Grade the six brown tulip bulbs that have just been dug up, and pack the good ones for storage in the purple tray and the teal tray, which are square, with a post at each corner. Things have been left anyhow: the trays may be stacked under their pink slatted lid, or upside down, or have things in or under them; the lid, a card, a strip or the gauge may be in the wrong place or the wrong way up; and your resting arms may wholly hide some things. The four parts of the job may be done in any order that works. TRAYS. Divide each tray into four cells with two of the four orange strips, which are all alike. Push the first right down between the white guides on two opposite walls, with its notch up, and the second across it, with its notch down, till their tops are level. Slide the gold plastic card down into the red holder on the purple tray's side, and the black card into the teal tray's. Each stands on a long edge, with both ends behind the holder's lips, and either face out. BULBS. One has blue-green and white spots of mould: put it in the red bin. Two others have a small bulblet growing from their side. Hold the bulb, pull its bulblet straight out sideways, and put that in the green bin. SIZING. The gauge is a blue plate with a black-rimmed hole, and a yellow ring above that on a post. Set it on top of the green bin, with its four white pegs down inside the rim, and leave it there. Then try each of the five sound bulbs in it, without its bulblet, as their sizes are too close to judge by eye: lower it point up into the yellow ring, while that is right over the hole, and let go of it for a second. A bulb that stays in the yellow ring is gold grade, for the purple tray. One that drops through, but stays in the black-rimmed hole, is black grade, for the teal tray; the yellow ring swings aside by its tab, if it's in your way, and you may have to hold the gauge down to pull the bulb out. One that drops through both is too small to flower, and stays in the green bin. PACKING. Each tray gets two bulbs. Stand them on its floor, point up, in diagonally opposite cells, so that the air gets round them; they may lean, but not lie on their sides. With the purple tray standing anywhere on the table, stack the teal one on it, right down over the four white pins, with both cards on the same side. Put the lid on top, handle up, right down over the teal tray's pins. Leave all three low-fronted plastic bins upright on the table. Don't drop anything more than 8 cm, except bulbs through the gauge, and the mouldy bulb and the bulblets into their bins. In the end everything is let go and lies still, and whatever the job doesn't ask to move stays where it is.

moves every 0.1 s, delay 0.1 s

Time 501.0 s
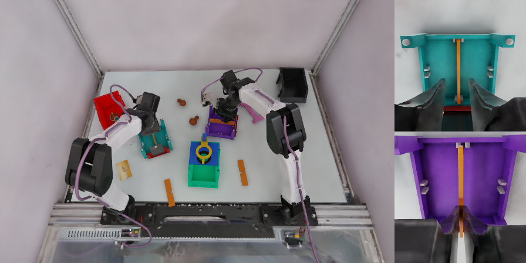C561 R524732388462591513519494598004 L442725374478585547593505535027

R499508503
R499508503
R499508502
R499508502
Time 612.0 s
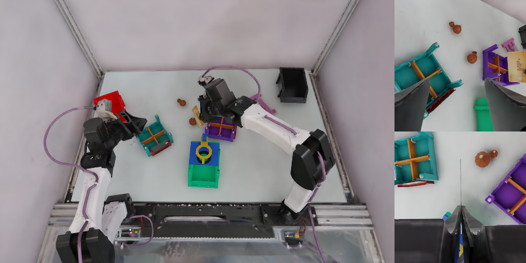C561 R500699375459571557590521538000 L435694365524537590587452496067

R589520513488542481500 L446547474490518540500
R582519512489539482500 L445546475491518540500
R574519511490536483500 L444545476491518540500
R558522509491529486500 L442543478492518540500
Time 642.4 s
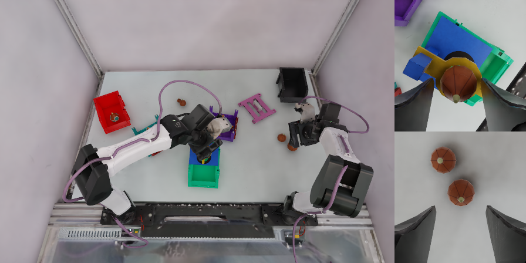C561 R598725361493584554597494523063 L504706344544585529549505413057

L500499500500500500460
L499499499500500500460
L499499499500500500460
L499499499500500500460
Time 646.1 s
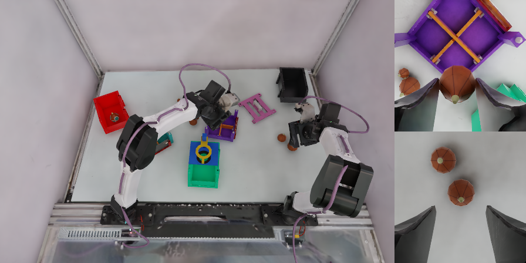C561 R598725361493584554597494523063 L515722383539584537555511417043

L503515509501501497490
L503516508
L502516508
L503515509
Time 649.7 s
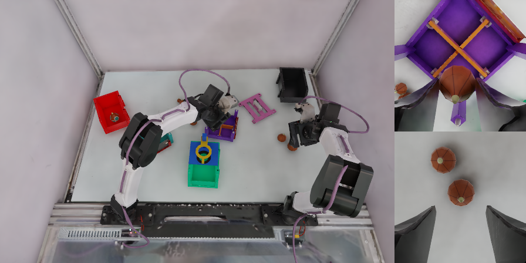C561 R598725361493584554597494523063 L517729386543581539555511417043

L496525496498500502490
L496527495497500503490
L495529495497500503490
L495530495497500503490
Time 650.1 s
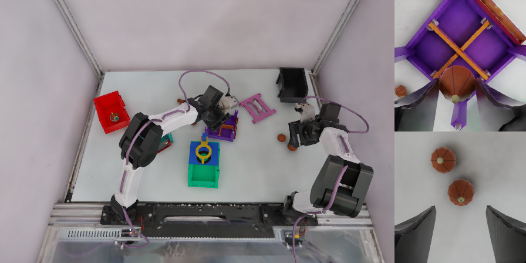C561 R598725361493584554597494523063 L517730387544581540555511417043

L495529495497500503490
L495526495497500503490
L495523495497500503490
L495521495497500503490
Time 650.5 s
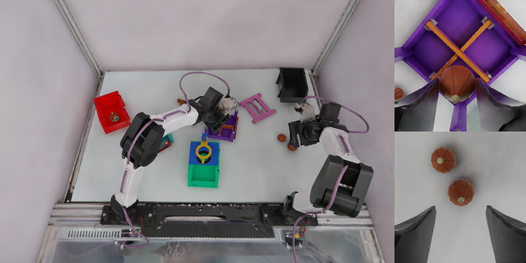C561 R598725361493584554597494523063 L517732387543581540555511417043

L495521494497500503490
L495520495497500503490
L496514496
L498505499
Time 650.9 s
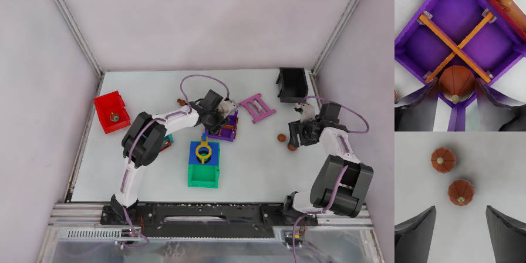C561 R598725361493584554597494523063 L516737386542583538555510417043

L500498501
L501496501
L500496501
L500497501
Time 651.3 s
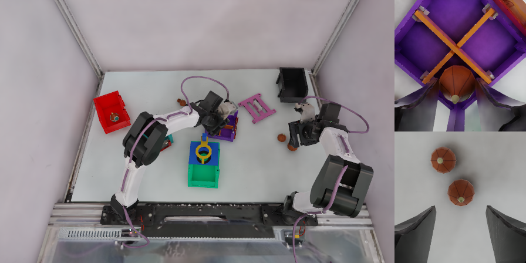C561 R598725361493584554597494523063 L516738385541583537555510417043

L500497501
L500497500
L500497500
L500497500
L500497501
L500497500
L500497500
L500497500
L500497501
L500497500
L500497500
L500497500
L500498500
L500497500
R500508500505497502500 L500498500501500499514
R500515500511493503500 L500498500500500499508
R499522500514492504500 L500498500500500499508
R499523502515491504500
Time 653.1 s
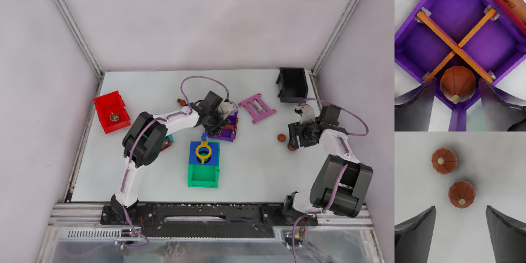C561 R597727361491583555597494524063 L516738386541583538555511417052

R498517511515491502500
R497514516513492501500
R497516515509494500500 L499491497
R496519511505496501500 L497481496
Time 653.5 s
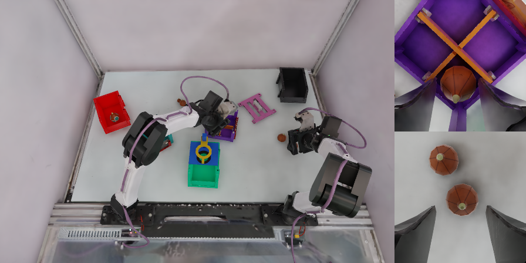C561 R598734361486576563596495528063 L516737386541583538555511417051

R496514507504497501500 L496472495
R497508505503497501500 L496466494
R496504503503497501500 L497467496
R496504501501498501500 L499468498
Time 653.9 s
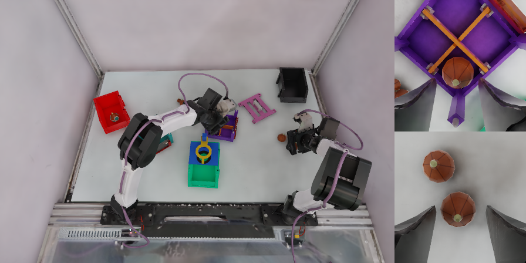C561 R598737363485575565596494529063 L515732384541583538555511417051

R496505499 L480460506500494499500
R495506498 L460452513501489498500
R495506498 L439447516502482496500
R496505498 L427447518503478494500
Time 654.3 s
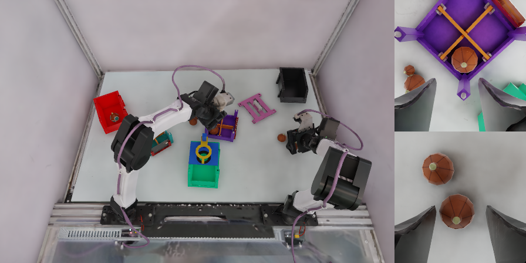C561 R598738363485574566595493529063 L509719386541581541559511420051

R497502499 L422460503502475494500
L424473490500475495500
L429481474499474495500
L434480466501474494500
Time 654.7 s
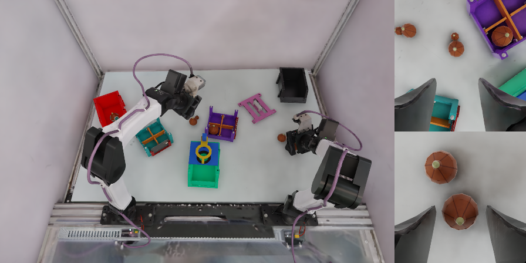C561 R597738363484574565595494530063 L484703387536575555576511436051

L438480455502473493500
L441480449502473493500
L460489466500480495500
L478500484497486498500
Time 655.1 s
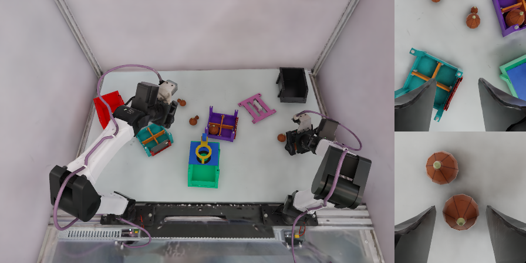C561 R597738363484574565595494530063 L465693372528569567589507456051

L493512499494492501500
L497522503492495502500
L498520503493496502500
L499517503494497502500
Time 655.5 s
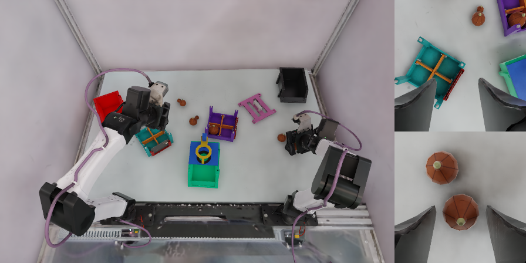C561 R597738363484574565595494530063 L461690369525567570592505462051

L499515503495497502500
L499510502497498501500
L499503500
hold
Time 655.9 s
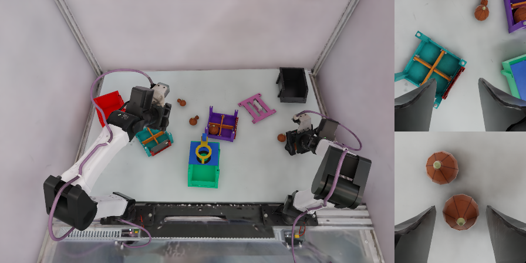C561 R597739363484574565595494530063 L461695370522571567593505464051

L500498500
L500498500
L500498500
L500498500
L500498500
L500497500
L500497501
L500497500
L500498500
L500498500
L500498501
hold
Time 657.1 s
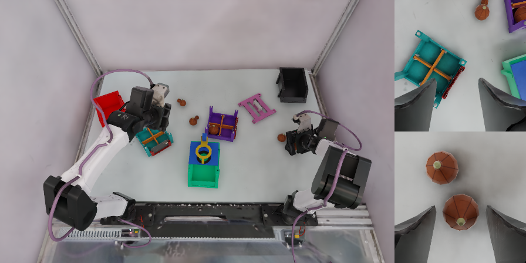C561 R597739363484574565595494530063 L461695370522571567593505464051

hold
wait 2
R500501500500500500460
R500501500500500500460
R500501500500500500460
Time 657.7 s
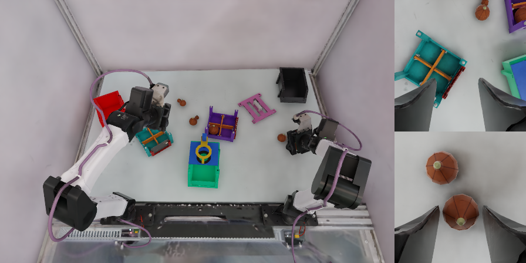C561 R597738363484574565595494530049 L460694370522571567593505464051

R500500500500500500460
R500501500500500500460
R500501500500500500460
hold
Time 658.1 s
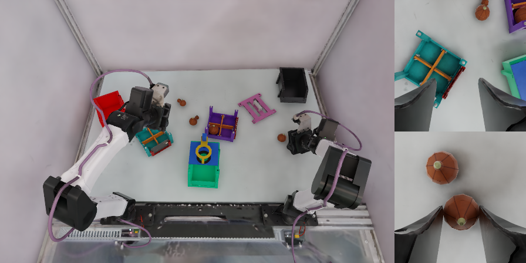C561 R597738363484574565595494530044 L460694370522571567593505464051

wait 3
R501493501
R501485502
R501478502
R501470504
R482461494498498499490
R461456479494497498490
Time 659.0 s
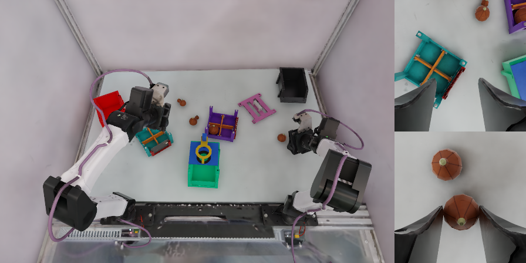C561 R596735362483575564595495531044 L460694370522571567593505464051

R441455466491497498490
R436456459489500498490
R436461460488504498490
R438464463488508498490
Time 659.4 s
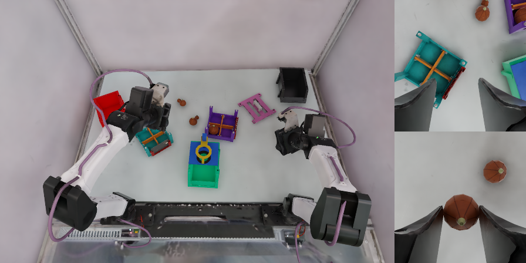C561 R576721354478576561590493543044 L460694370522571567593505464051

R438465470490510497490
R439464477493513497490
R439463487497515497490
R438463495499516497490
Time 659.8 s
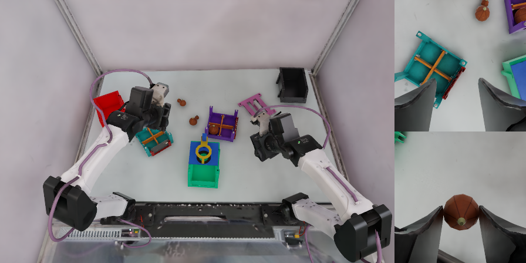C561 R551711343474581553586494550044 L460694370522571567593505464051

R436466503502517498490
R434466509504516499490
R431469513507515502490
R428471515509513503490
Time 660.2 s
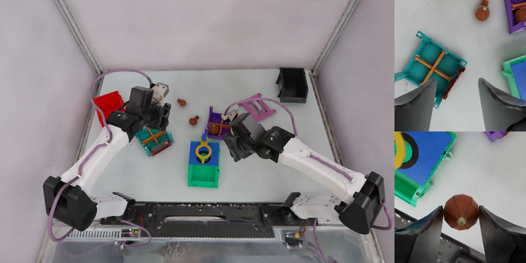C561 R527702339477582552587493549044 L460694370522571567593505464051

R427484515511512505490
R427494515511510507490
R451497516510510506490
R472492518509510506490
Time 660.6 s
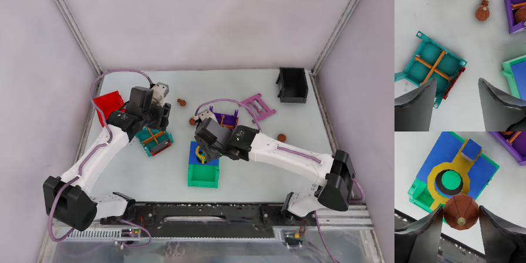C561 R504701338477580555587492548044 L460694370522571567593505464051

R488484520508510506490
R494484518507508505490
R495485516506507505490
R495486515506507504490
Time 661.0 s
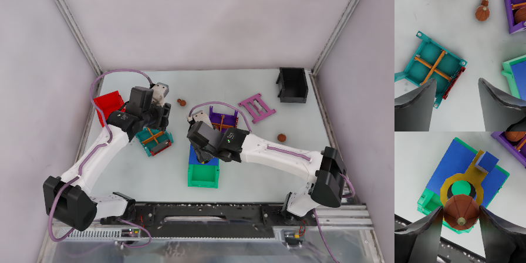C561 R501702340477578558589493545044 L460694370522571567593505464051

R496487514506506504490
R497492510504504502490
R500499506502502500490
R501502502
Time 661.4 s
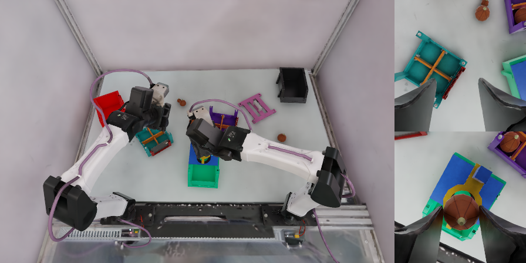C561 R499698343476574563591495541044 L460694370522571567593505464051

R501502500
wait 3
R501506499
R500510500
R500514500
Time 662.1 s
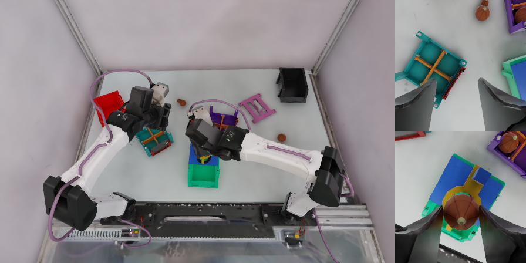C561 R499698343477574563591494540044 L460694370522571567593505464051

R502517499
R504517499
R504517498
R503516499
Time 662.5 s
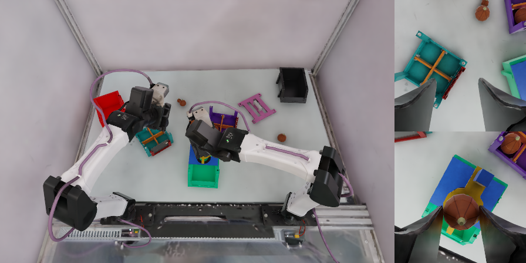C561 R498700343476573564591495540044 L460694370522571567593505464051

R503519498
R503518498
R503515498
R503512498
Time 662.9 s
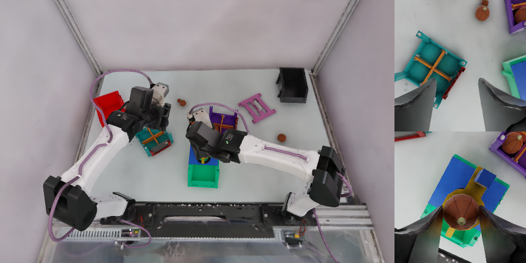C561 R498702344476573564592495540044 L460694370522571567593505464051

R504511498
R504511498
R504510498
R502506498
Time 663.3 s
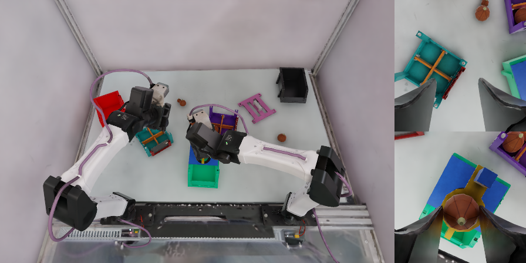C561 R499704343477574564591494540044 L460694370522571567593505464051

R501503499
hold
hold
R499500499500499500514
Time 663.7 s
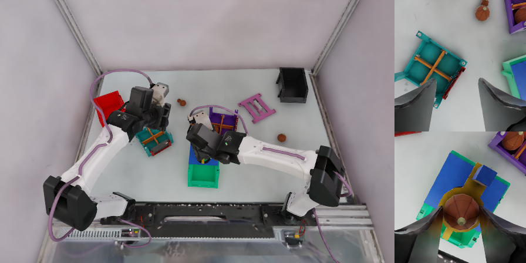C561 R499705343477574563592494540044 L460694370522571567593505464051

R499500499500499500514
R499500499500500500514
hold
hold
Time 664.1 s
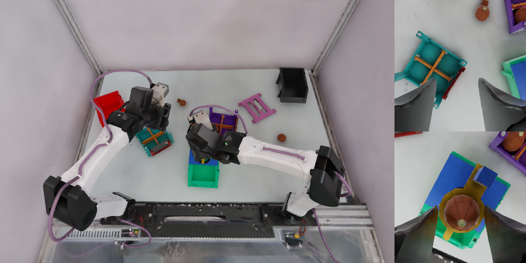C561 R499705343477574564591494540057 L460694370522571567593505464051

hold
hold
hold
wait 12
R500499501500500501460
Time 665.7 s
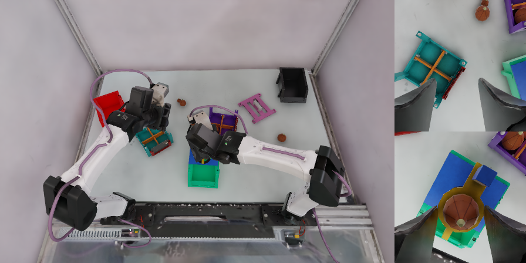C561 R499705343478574563591493540057 L460694370522571567593505464051

R500499501500500501460
R500499500500500501460
R499499499500499500460
R499499500500500500460
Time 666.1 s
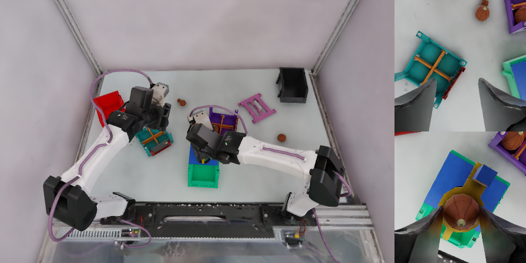C561 R499705343478574563591493540044 L460694370522571567593505464051

R500499500500500501460
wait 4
R498492500
R497484501
R497477501
R497470502
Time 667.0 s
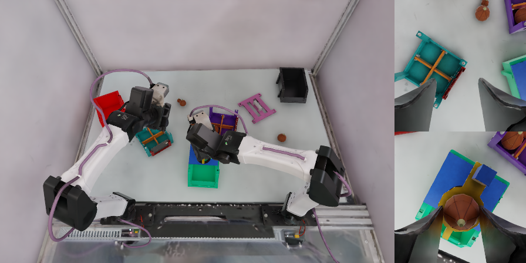C561 R499704343478574563591493540044 L460694370522571567593505464051

R501467507500504501490
R507468511500509500490
R512469516499514499490
R515471519499517498490
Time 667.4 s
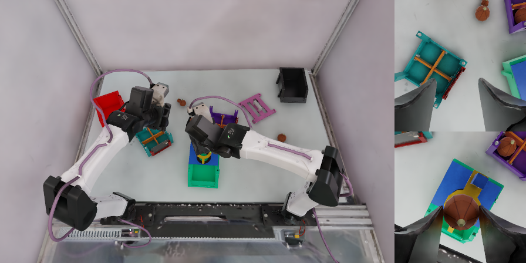C561 R499694345477573564593496537044 L460694370522571567593505464051

R524479530499527497490
R533485540499536497490
R540502549499545497490
R545517553499550497490
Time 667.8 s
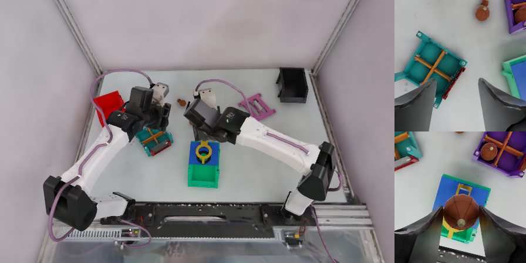C561 R502687355492575566599498515044 L460694370522571567593505464051

R546532552499552497490
R545539552500552497490
R543542552502552498490
R542543552503552498490
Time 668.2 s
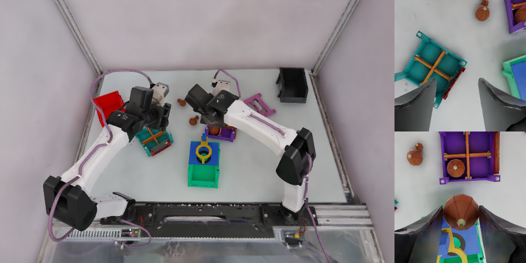C561 R514698372525577558594494467044 L460694370522571567593505464051

R540542548503550498490
R539540545503548497490
R536536535503541497490
R534533527502534496490
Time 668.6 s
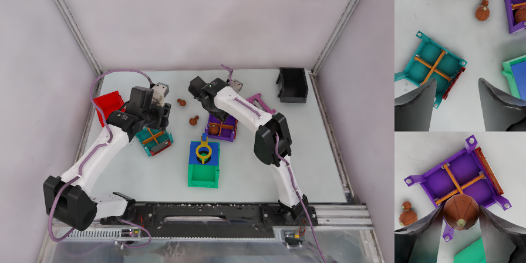C561 R523714390547578540569496427044 L460694370522571567593505464051

R532532515501524495490
R528530511501516494490
R521519505501509494490
R515511502501505494490
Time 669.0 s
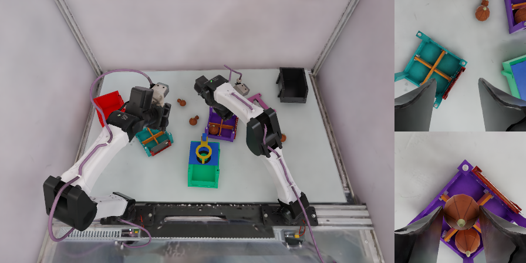C561 R530725396555579528549496413044 L460694370522571567593505464051

R511505500501502494490
R510503499500501494490
R510503498500501494490
R510501499500501494490
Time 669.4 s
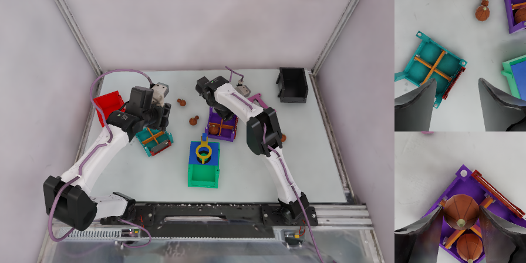C561 R531727397556579527547497412044 L460694370522571567593505464051

R509501498500501494490
R507501498499500495490
R506502497498500496490
R504502497
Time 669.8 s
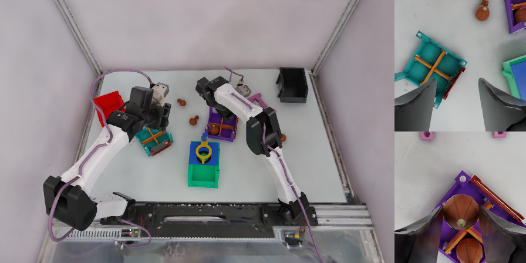C561 R533727397559576527546497411044 L460694370522571567593505464051

R502500498
hold
R499498500
R498498501
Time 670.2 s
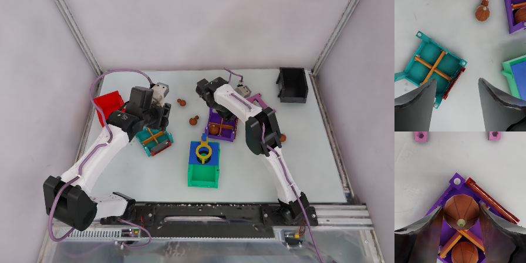C561 R534728396561575526546494411044 L460694370522571567593505464051

R498498501
R498498501
R498498501
R498498501
R498498501
R498498501
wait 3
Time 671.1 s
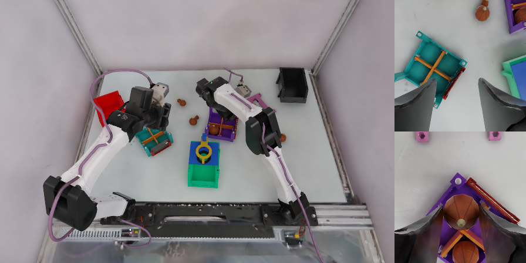C561 R533727397561575526546494411044 L460694370522571567593505464051

hold
R499506500
R499512500
R499512500
R500516499
R500517499
R500516499
R499514500
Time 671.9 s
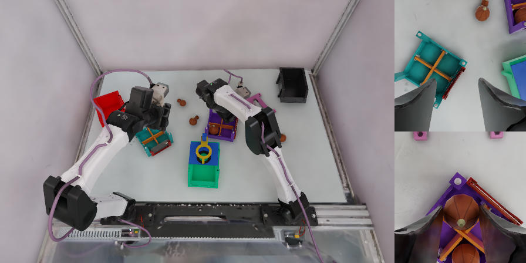C561 R533730397561575526546494411044 L460694370522571567593505464051

R499515500
R500516499
R500517499
R500517499
